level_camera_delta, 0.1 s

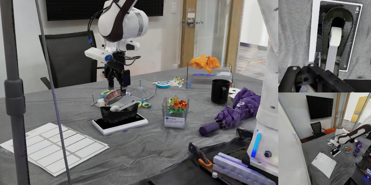R -86 368 1048, 0 100 0, -59 0 81, 84. Camera 502, 0 33 94, 100 0 0

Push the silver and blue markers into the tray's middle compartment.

R519487544503484499500
